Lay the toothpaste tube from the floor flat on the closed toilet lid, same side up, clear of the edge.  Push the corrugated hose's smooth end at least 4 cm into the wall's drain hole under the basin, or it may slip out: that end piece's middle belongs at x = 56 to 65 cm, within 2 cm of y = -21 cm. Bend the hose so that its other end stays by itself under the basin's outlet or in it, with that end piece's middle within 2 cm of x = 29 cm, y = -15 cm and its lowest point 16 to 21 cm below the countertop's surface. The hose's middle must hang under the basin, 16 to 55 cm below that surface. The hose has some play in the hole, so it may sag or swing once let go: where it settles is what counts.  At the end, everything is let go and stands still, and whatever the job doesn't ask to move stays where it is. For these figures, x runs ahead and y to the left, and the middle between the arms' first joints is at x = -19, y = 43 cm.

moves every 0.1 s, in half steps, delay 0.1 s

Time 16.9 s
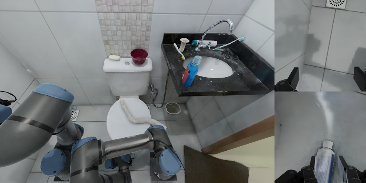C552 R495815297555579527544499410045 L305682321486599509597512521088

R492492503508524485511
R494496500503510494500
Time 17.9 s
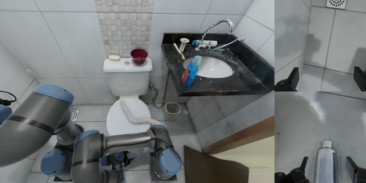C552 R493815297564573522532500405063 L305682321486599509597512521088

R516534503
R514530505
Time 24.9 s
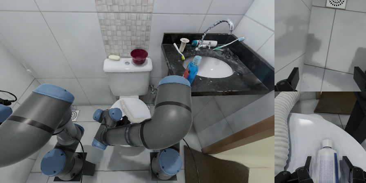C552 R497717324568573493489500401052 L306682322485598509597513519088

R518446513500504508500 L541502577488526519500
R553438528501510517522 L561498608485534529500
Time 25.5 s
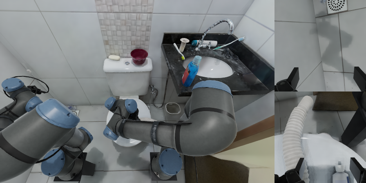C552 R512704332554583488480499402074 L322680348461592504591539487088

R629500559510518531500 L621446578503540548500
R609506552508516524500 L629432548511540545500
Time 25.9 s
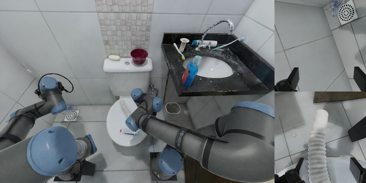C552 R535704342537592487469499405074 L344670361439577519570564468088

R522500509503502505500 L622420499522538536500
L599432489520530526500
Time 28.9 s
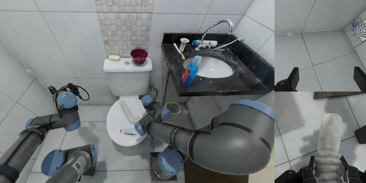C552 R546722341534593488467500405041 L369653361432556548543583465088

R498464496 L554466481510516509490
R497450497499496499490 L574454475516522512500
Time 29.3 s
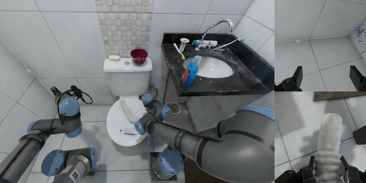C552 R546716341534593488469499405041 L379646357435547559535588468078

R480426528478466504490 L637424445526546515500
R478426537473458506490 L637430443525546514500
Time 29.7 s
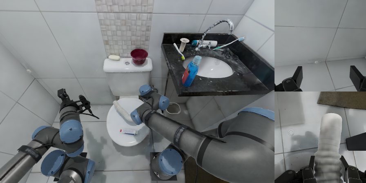C552 R542702346535592482491485402041 L404632348452530582519595476078

R487420547470450516490 L644460425515556508500
R488418546470450519490 L644470422513558506500
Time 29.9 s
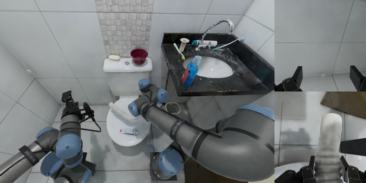C552 R541695350534591479508475404041 L417627341466523591512597480078

R493416544470450522490 L646490424509556505500
R493416544470450522490 L647504425506556505500
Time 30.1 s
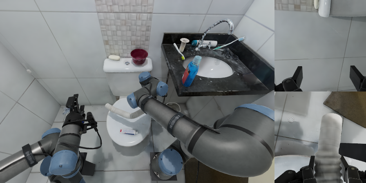C552 R540687355532591475525467409041 L430624334483519597507598482078

R495420541473452521490 L652526437503550503500
R495424539474454523490 L653536449501546501500
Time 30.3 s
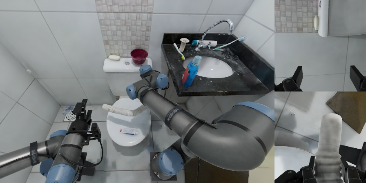C552 R539680359530591472541461418041 L444625327500517598503598483078

R498436533478464518490 L647550470500534500500
R499448526481470515490 L638552484499528499500
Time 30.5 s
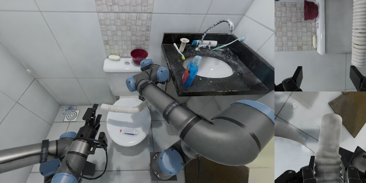C552 R539673362528591469555458428041 L458629323513517598501599483078

R499472513491484508490 L615550498500518497500
R500488506496492504490 L594544503498512496500
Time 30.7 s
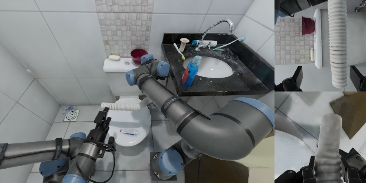C552 R538669364527590466562457435041 L470633322521517596500599483078

L553526504
L523512502
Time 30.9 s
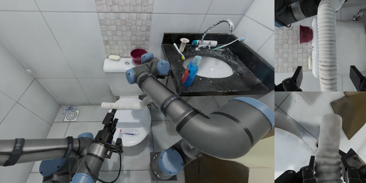C552 R538668365527590466564457436041 L478637322525517595501598483078

hold
hold
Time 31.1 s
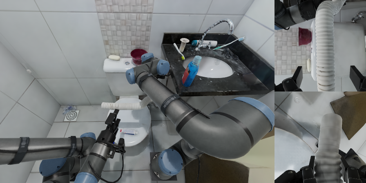C552 R538668365527590466564457436041 L479638323525517595501598482078

hold
L501504511501502501493
L504506522501502501493
L510512546503504500493
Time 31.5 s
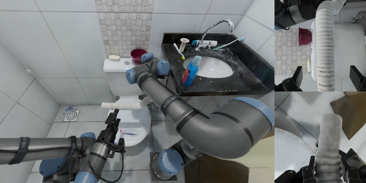C552 R538668365526590466564457436041 L479638324526517595501598483075

L513516560
L515516567503502500500
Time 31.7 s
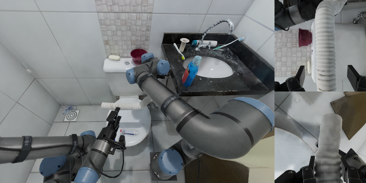C552 R538668365526590466564457436041 L480639328527516595501599483071

L515514561
L516510552
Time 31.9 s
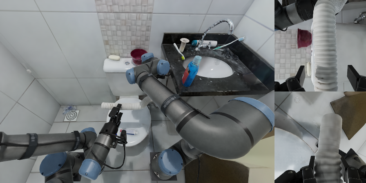C552 R538668365526590466564457436041 L481640334527515595501599484071

L512508543
L508504524501502501460
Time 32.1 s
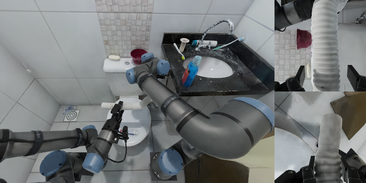C552 R538668365526590466564457436041 L483641338527515595501599484071

L503500511501502501460
L501500501500500500460
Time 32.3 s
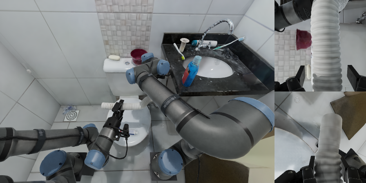C552 R538668365526590466564457436041 L483641340528515595500599485063

L500500500499500501460
L500500500500500500460
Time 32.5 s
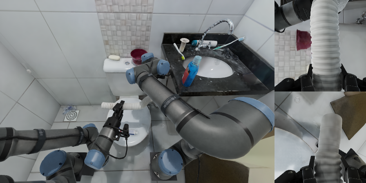C552 R538668365526590466564457436041 L483641341528515595500599485041

L500500500500500500460
L500502500500500500460
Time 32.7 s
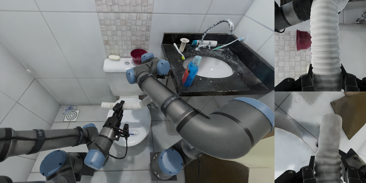C552 R538668365526590466564457436041 L484641341528515595500599485041

L500500500500500500460
hold
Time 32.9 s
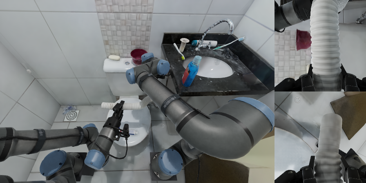C552 R538668365526590466564457436041 L484641341528515595500599485041

hold
hold
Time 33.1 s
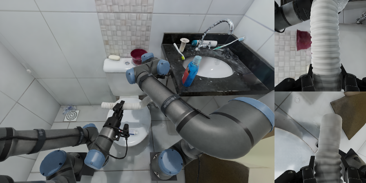C552 R538668365526590466564457436041 L484641341528515595500599485041

hold
R493504502500496503490
R486506506499490507490
R470514516501476517490
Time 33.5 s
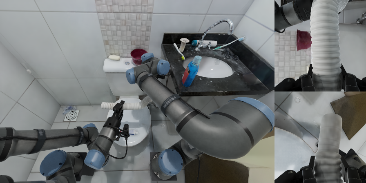C552 R538668365526591467565458437041 L484641341528514595500599485041

R457518521500468524490
R443524524499458531490
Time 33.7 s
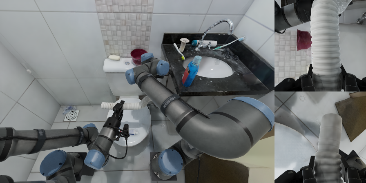C552 R535669367523592469572462442041 L484641341528514595500599485041

R438522522498456533490
R432522519499454534490
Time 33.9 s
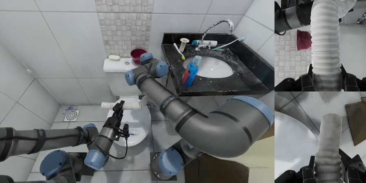C552 R530671369518594471583470452041 L484641341528514595500599485041

R433518515499454534490
R431516511498454536490
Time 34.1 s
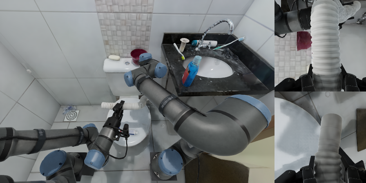C552 R524673371512596473591479465041 L484641341528514595500599485041

R431514508496454534490
R438512506497460530490
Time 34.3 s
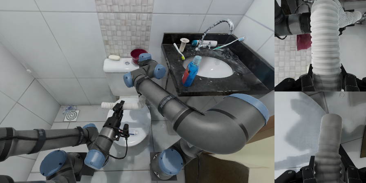C552 R518674372505596474597489479041 L484641341528514595500599485041

R446508503499466526490
R469504502499480516490
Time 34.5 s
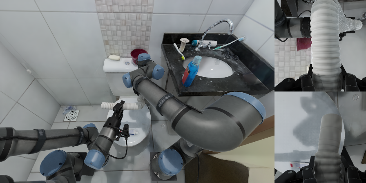C552 R512675372499596474600499491041 L484641341528515595500599485041

R486504501499492507490
R499502499
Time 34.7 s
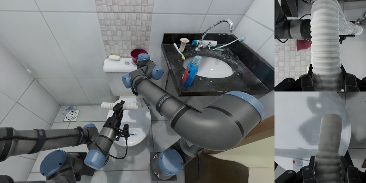C552 R510675373496596474600503497041 L484641341528515595500599485041

hold
hold
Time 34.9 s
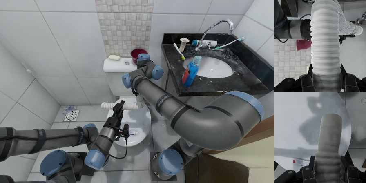C552 R510675373496596473600504497041 L484641341528515595500599485041

hold
R500502500500500500533
R500500500500500500533
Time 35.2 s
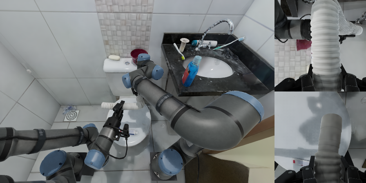C552 R510675373496596473600504497041 L484641341528515595500599485041

R500500500500500500533
R500500500500500500527
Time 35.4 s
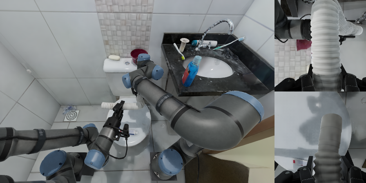C552 R510675373496596473600504497054 L484641341528515595500599485041

R500488503500500500513
R502476507
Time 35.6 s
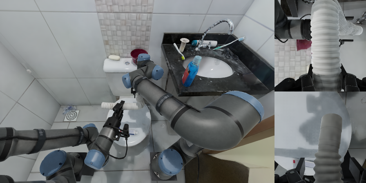C552 R510675373496596473600504497074 L484641341528515595500599485041

R502442515
R505420521503500500500
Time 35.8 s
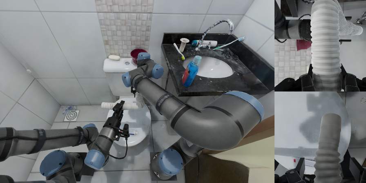C552 R510672373496596473600504497074 L484641341528515595500599485041

R511386523511500502500 L510502501500502506490
R518370522517502505500 L520502502503504511490
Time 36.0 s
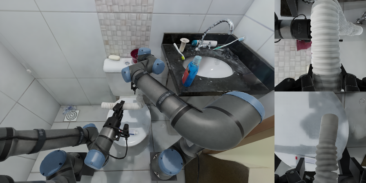C552 R510664375496597474600504497074 L484641341528515595500599485041

R524350516525504509500 L545506500507510525490
R526348513527504508500 L565506499509516535490
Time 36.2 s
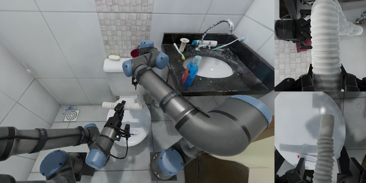C552 R512652377494598480600506497074 L486642341529515595495599486041

R529344510532504510500 L592510496511520548490
R529342510532504510500 L609510495513520555490
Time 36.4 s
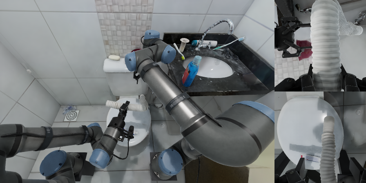C552 R514638378491599489600509496074 L492642341532515593483598490041

R529344507533504511500 L623520494517516556490
R529346504533504511500 L626526494520512553490
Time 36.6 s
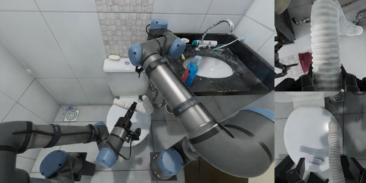C552 R516624379487599499599513496074 L503643340535517592465594496041

R524366503529504510500 L626544503525508541490
R520384502525504509500 L624552511529504531490
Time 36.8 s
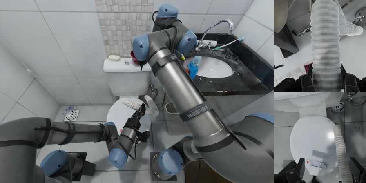C552 R519610379484598510599517496074 L514646340536516592451587504041

R511436502513502504500 L619570529534508519490
R506472500507500501500 L616574539535512515490
